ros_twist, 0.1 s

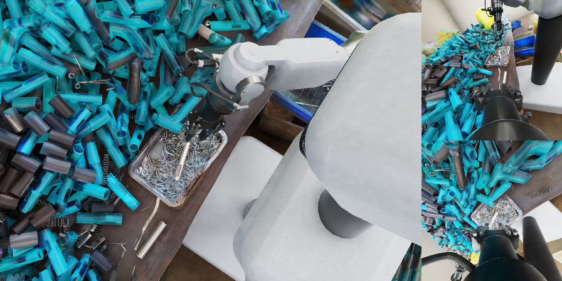R 287 -31 118, 14 49 -86, -68 -58 -44, 30. L 249 318 101, 39 -70 -60, -92 -22 -33, 38. Camera 141 104 1095, 11 -16 -98, -84 -55 0

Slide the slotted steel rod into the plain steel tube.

right_twist: {linear: {x: 0.024, y: 0.053, z: -0.027}, angular: {x: 0.07, y: 0.52, z: -0.56}}
right_gripper: {position: 0.029}
left_twist: {linear: {x: -0.032, y: -0.005, z: -0.034}, angular: {x: 0.20, y: -0.05, z: -0.36}}
left_gripper: {position: 0.038}
